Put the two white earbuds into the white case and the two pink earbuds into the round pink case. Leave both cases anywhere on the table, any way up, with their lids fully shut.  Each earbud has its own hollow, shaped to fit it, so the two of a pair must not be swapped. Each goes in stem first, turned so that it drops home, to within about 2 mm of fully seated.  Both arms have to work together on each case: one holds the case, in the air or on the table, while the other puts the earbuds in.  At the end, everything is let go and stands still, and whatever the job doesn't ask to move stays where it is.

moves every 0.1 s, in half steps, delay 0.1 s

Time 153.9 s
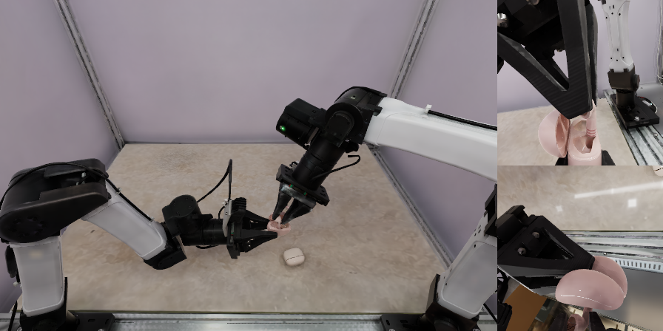C540 R513603331452584475586541470015 L513612333599489494496514401020

R496492500
R498492499
R497494501
R499494502
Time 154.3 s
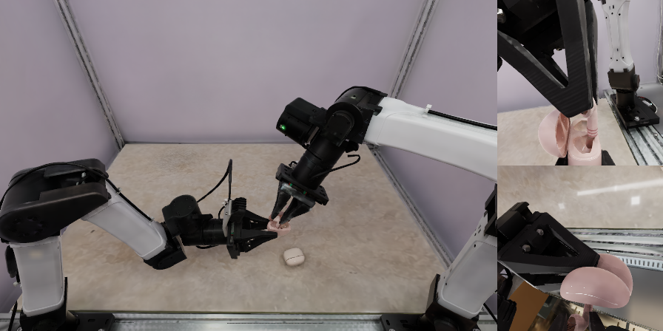C540 R513602331451583474586542470015 L513612333599489494496514401020

R499494502
R499496502
hold
hold
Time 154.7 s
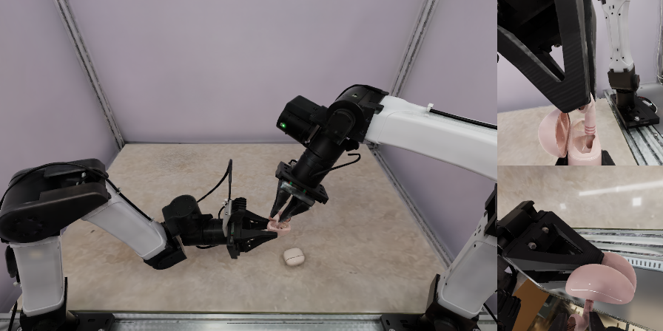C540 R512601331450583475585543471015 L513612333599489494496514401020

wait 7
R502506501500500496500
R501508503
R500512504499498493500
R502520505499498493500
R502524505498498490500
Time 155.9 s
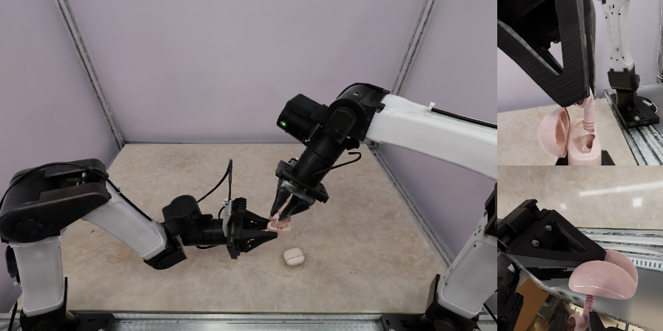C540 R512600332449583475585544472015 L513613333599489494496513401020

R502530505498500490500
R502528505497500492500
R502526505499500493500
R502524505499500493500
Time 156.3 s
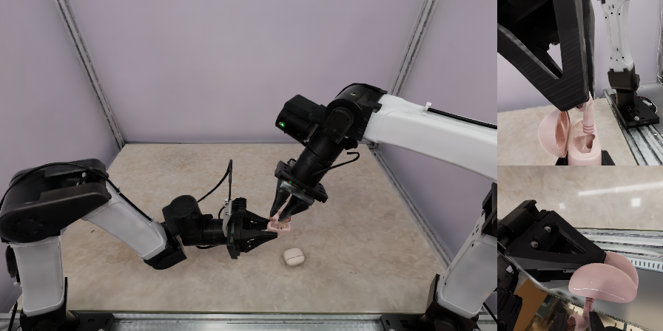C540 R512601332450583475586543472015 L513613333599489494496513401020

R500524504499500493500
R500524504499502493500
R500524504497502492500
R501522503499502493500
R501518503498500495500
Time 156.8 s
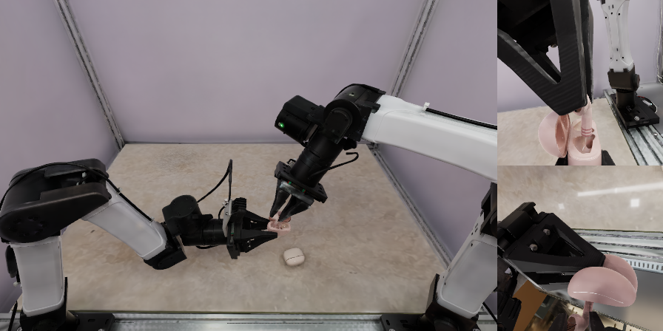C540 R512602332451583475586542472015 L513613333599489494496513401020

R502512501
R503506499
R503504499
hold
